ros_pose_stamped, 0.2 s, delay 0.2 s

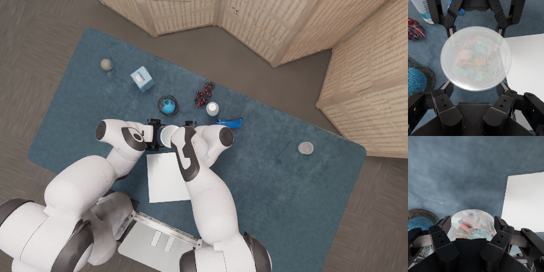R 422 91 62, -17 50 -85, -94 -33 0, 75. L 392 174 64, 18 -49 -85, -94 -34 -1, 75. Camera 412 -11 1200, 5 1 -100, 39 -92 1
right_pose: {position: {x: 0.4219, y: 0.0905, z: 0.0620}, orientation: {x: -0.784, y: 0.557, z: 0.223, w: 0.159}}
right_gripper: {position: 0.0750}
left_pose: {position: {x: 0.3922, y: 0.1744, z: 0.0637}, orientation: {x: 0.787, y: -0.555, z: 0.223, w: 0.153}}
left_gripper: {position: 0.0750}

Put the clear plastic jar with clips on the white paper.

right_pose: {position: {x: 0.4032, y: 0.0864, z: 0.0616}, orientation: {x: -0.773, y: 0.571, z: 0.225, w: 0.165}}
left_pose: {position: {x: 0.3821, y: 0.1588, z: 0.0635}, orientation: {x: 0.775, y: -0.570, z: 0.221, w: 0.164}}
